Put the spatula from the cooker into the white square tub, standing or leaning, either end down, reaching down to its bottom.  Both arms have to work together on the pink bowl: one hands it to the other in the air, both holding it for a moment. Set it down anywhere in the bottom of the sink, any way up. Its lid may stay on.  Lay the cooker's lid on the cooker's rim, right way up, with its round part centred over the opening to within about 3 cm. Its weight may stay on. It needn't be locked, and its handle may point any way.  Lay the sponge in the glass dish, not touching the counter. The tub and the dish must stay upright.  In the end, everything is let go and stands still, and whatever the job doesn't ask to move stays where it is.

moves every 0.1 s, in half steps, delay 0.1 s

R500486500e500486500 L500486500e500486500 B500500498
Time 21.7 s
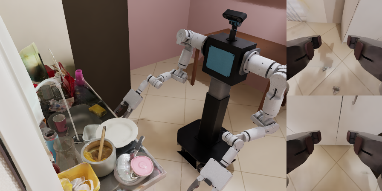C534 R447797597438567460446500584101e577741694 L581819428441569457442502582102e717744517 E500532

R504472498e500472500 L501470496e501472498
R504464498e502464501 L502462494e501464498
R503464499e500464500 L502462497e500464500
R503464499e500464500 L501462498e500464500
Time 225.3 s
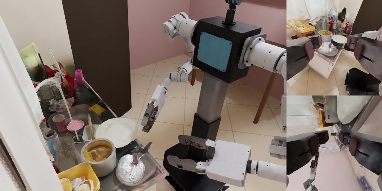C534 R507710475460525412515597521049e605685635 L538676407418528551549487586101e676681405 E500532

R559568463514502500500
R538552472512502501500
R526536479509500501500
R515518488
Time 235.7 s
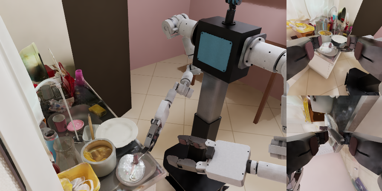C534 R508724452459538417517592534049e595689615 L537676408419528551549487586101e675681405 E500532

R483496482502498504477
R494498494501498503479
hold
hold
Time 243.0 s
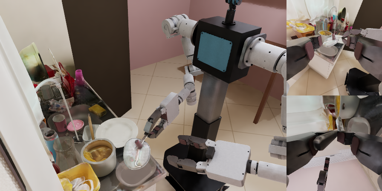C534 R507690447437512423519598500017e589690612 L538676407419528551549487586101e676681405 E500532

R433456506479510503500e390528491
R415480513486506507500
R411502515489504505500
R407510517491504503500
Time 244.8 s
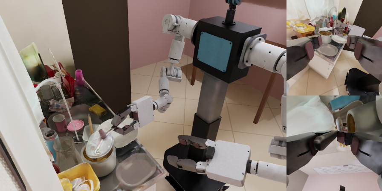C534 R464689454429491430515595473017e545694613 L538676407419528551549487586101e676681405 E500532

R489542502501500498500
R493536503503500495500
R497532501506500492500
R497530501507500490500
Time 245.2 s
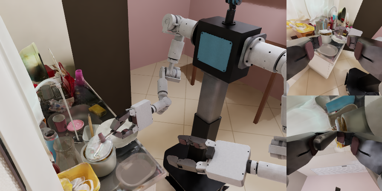C534 R462696455429495430517596476017e544693613 L538676407419528551549487586101e676681405 E500532

R499526502506500492500
R504516505503500495517
R508508506501500498517
R510504507500500500520e494500506
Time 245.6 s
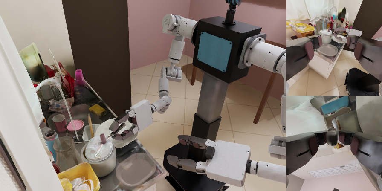C534 R463700455429499429521595478032e546694614 L537676407419528551549487586101e675681405 E500532

R509504508500500500514e493500507
R507502504500500500505
hold
hold
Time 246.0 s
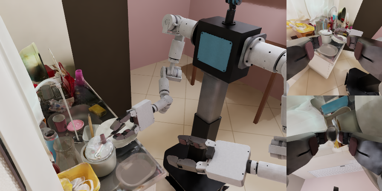C534 R464700456429499429521595478048e545694615 L537676407419528551549487586101e675681405 E500532

hold
hold
hold
hold
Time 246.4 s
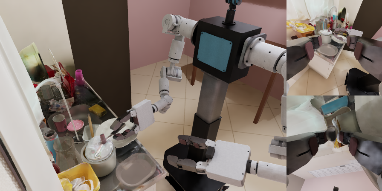C534 R464700456429499429521595478048e545694615 L537676407419528551549487586101e675681405 E500532

hold
hold
hold
hold
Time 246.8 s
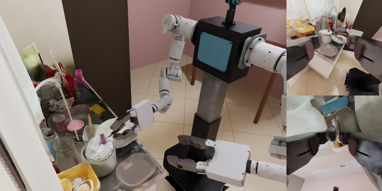C534 R464700456429499429521595478049e545694615 L537676407419528551549487586101e675681405 E500532

hold
hold
hold
hold
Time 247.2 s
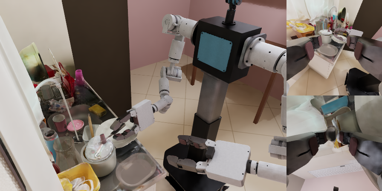C534 R464700456429499429521595478047e545694615 L537676407419528551549487586101e675681405 E500532

hold
hold
hold
hold
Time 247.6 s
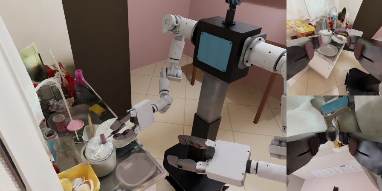C534 R464700456429499429521595478048e545694615 L537676407419528551549487586101e675681405 E500532

hold
hold
hold
hold
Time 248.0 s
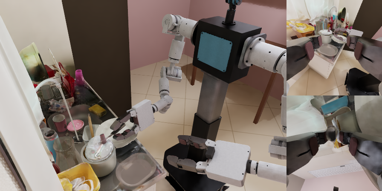C534 R464700456429499429521595478048e545694615 L537676407419528551549487586101e675681405 E500532

hold
hold
hold
hold
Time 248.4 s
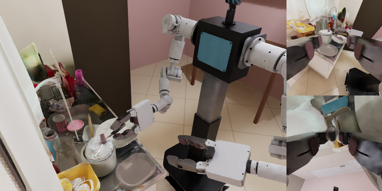C534 R464700456429499429521595478048e545694615 L537676407419528551549487586101e675681405 E500532

hold
hold
hold
hold
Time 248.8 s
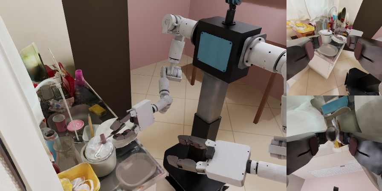C534 R464700456429499429521595478048e545694615 L537676407419528551549487586101e675681405 E500532

hold
hold
hold
hold
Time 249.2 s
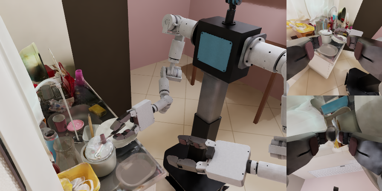C534 R464700456429499429521595478048e545694615 L537676407419528551549487586101e675681405 E500532

hold
hold
hold
hold
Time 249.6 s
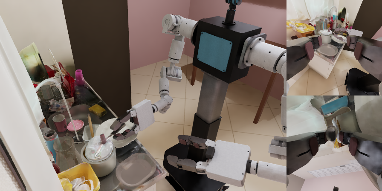C534 R464700456429499429521595478048e545694615 L537676407419528551549487586101e675681405 E500532

hold
hold
hold
hold
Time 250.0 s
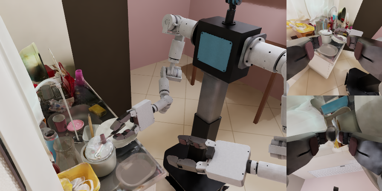C534 R464700456429499429521595478048e545694615 L537676407419528551549487586101e675681405 E500532

hold
hold
hold
hold
